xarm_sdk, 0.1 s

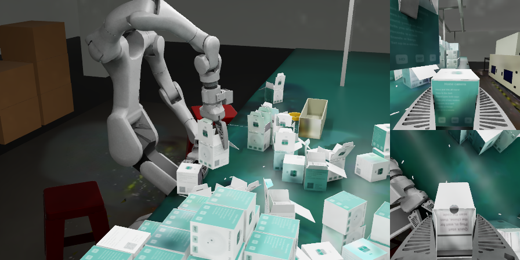R 436 -97 207, 7 12 -99, 86 -50 0, 94. L 334 -115 60, 13 -99 -7, -99 -13 0, 97. Camera 909 -1670 861, -32 88 -34, 94 34 0
right.set_servo_cartesian([435.6, -96.7, 207.3, -180.0, -8.1, 59.7])
right.set_gripper_position(667)
left.set_servo_cartesian([333.8, -115.4, 60.3, -179.9, -85.9, -82.9])
left.set_gripper_position(685)

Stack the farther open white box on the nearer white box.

right.set_servo_cartesian([419.2, -106.6, 208.5, -180.0, -8.2, 49.6])
right.set_gripper_position(634)
left.set_servo_cartesian([333.8, -115.4, 60.3, -180.1, -85.8, -82.7])
left.set_gripper_position(666)
